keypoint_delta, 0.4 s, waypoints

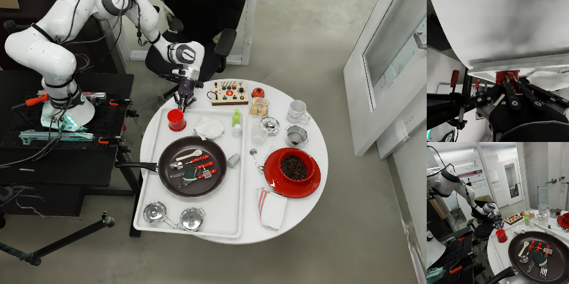R -167 1234 934, -26 59 -77, 94 0 -33, 13. Camera 1284, 0 85 52, 100 0 0

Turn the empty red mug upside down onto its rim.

R499501500510499497486500505
